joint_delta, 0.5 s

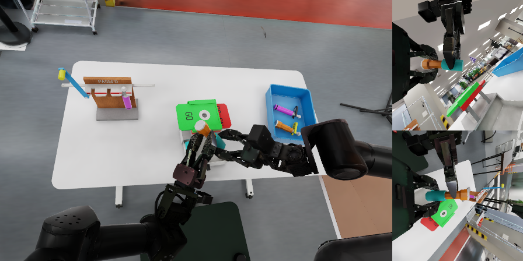R joints -52 -57 69 -139 -74 46 -30, 382 -14 231, 51 55 -66, 81 -57 16, 34. L joints -44 40 -117 -101 -114 80 -21, 399 24 281, 83 -49 26, 52 52 -68, 26. Camera 176 188 850, 37 -21 -91, -16 -97 16

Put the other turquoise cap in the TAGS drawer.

R506494505499504499498466 L539521558483501463527474
